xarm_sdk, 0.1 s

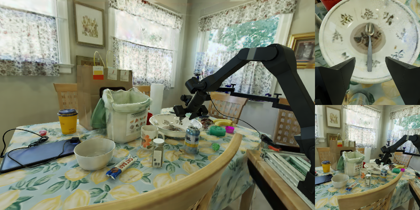R 314 -424 123, 30 -49 -82, -86 -51 0, 59. Camera 365 348 356, 14 -97 -21, -99 -16 7
arm.set_servo_cartesian([313.8, -423.7, 123.5, -179.7, -35.1, -59.4])
arm.set_gripper_position(581)

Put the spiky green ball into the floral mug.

arm.set_servo_cartesian([312.5, -421.7, 132.3, -179.6, -35.1, -59.6])
arm.set_gripper_position(595)
